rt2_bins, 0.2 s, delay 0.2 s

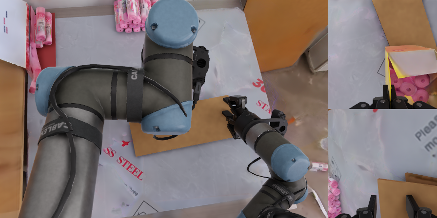R 568 -81 52, 69 19 -70, -70 -8 -71, 43. L 571 155 227, 13 0 -99, -98 16 -12, 3. Camera 284 197 865, 32 -9 -94, -3 -100 9

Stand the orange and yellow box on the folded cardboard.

0 128 128 128 128 128 128 129 124 115 121 128 127 145 255
